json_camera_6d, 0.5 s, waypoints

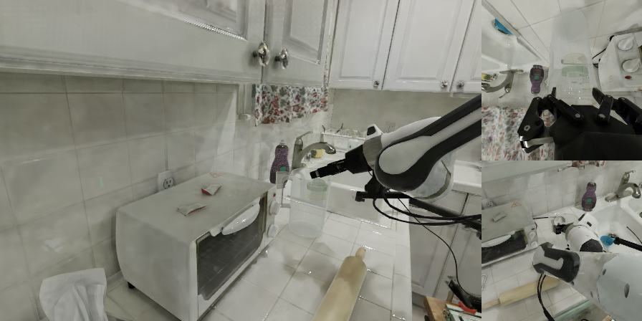R 248 39 777, -58 29 76, -76 16 -64, 88. Camera 471, 4 -96 -29
{"arm": {"position": [0.248, 0.039, 0.777], "rotation": [0.306, 0.943, -0.131, -0.755, 0.156, -0.637], "gripper": 0.088}}

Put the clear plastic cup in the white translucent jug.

{"arm": {"position": [0.266, 0.043, 0.762], "rotation": [0.313, 0.941, -0.130, -0.757, 0.165, -0.632], "gripper": 0.088}}
